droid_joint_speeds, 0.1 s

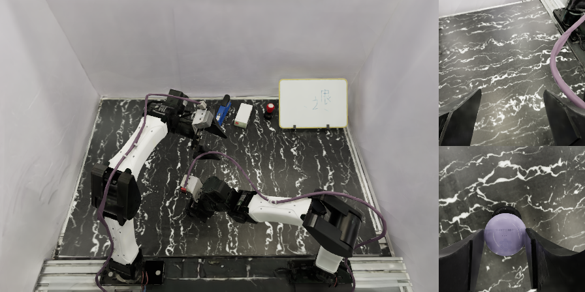R joints 61 102 56 8 -7 -5, 205 109 73, 27 76 -60, 94 -33 0, 50. L joints -19 112 104 -60 76 68, 337 20 250, -24 -95 -22, -97 25 -2, 79. Camera -123 31 975, 53 -1 -84, -1 -100 0

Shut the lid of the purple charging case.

[0.02, 0.06, -0.03, 0.08, 0.01, 0.01, 0.58, 0.00, 0.00, 0.00, 0.00, 0.00, -0.01, 0.11]
